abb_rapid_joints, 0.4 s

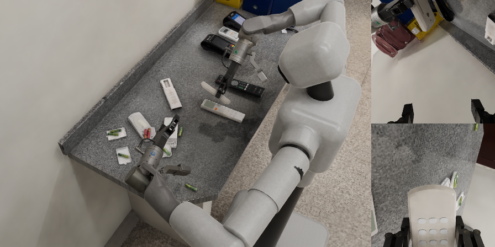R joints 111 74 -121 -118 -22 -41 13, 337 -95 117, 10 78 -62, -8 63 77, 49. L joints -78 79 92 -97 71 -36 52, 408 162 191, 17 -98 -13, 58 21 -79, 67. Camera -9 853 1169, 29 -56 -77, -89 -46 0
T_ROB_R: MoveAbsJ [111.5,73.9,-121.3,-118.0,-22.4,-41.3,13.2], vmax, fine, tool0;
T_ROB_R: g_MoveTo 48.6;
T_ROB_L: MoveAbsJ [-78.5,79.4,92.1,-96.6,70.8,-36.1,52.0], vmax, fine, tool0;
T_ROB_L: g_MoveTo 67.4;

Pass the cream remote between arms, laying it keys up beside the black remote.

T_ROB_R: MoveAbsJ [115.1,69.7,-118.7,-117.3,-7.7,-44.0,39.2], vmax, fine, tool0;
T_ROB_R: g_MoveTo 32.6;
T_ROB_L: MoveAbsJ [-79.3,81.1,91.6,-96.9,72.1,-36.2,52.1], vmax, fine, tool0;
T_ROB_L: g_MoveTo 68.0;
